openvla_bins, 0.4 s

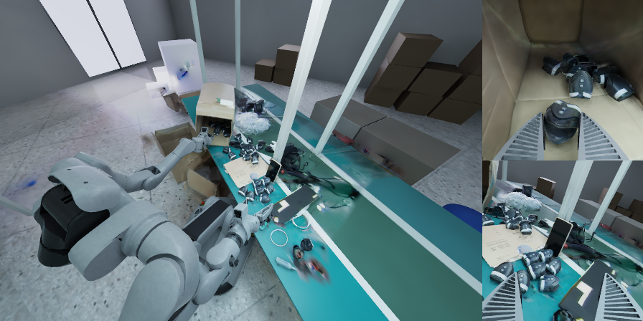R 84 204 748, 45 -31 84, 89 5 -46, 119. L -263 -194 1272, 1 -28 96, 98 19 4, 52. Camera 871, 1 -68 -73

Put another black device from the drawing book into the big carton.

128 128 128 128 128 128 252 126 118 139 129 125 127 103
